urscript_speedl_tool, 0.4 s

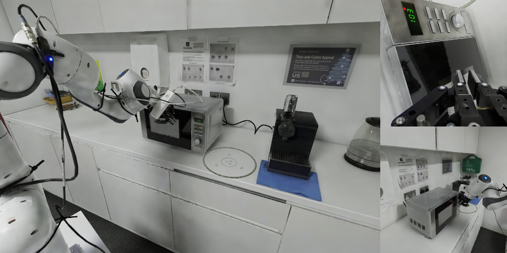R -88 375 883, 54 76 38, -58 65 -49, 12. Camera 580, 0 42 91, 100 1 0

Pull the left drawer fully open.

speedl(in_tool([-0.073, 0.089, -0.021, -0.02, 0.00, -0.12]), a=5)
rq_move(211)
